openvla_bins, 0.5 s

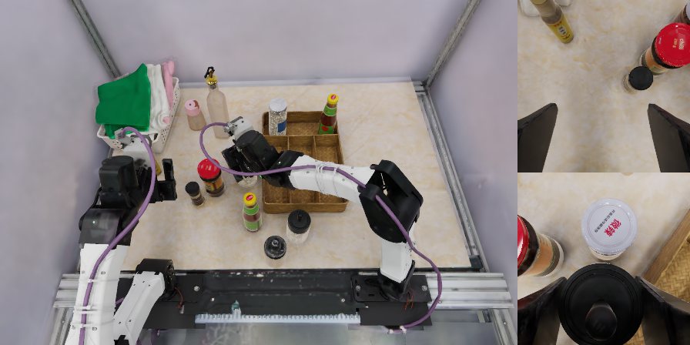R -46 -31 975, -44 -27 86, 81 -52 26, 64. L -262 23 831, 2 -42 91, 100 -1 -3, 88. Camera 952, -4 -50 -87

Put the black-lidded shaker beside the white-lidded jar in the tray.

129 118 110 125 132 128 67 128 128 128 128 128 128 255
